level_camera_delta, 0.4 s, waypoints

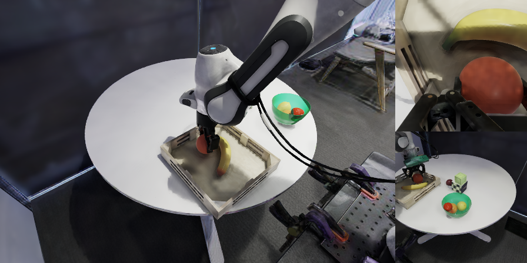R 36 555 490, 0 100 -1, 35 0 -94, 68. Camera 597, 1 71 71, 100 -1 0

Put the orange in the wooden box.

R504501502500500499519
